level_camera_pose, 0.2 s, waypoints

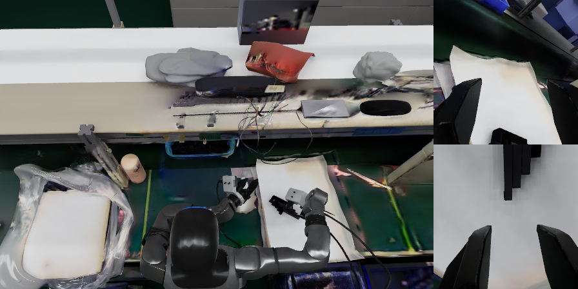R 347 999 294, 2 100 -1, 53 0 85, 32. L 140 923 393, 62 19 76, 63 -70 -34, 49. Camera 1101, 1 86 51, 100 -1 0
R587750323502600499553500585032 L535731348562519576563430466049

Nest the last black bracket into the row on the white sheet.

R578742332489599511565499576033 L535731348561519577564431466050
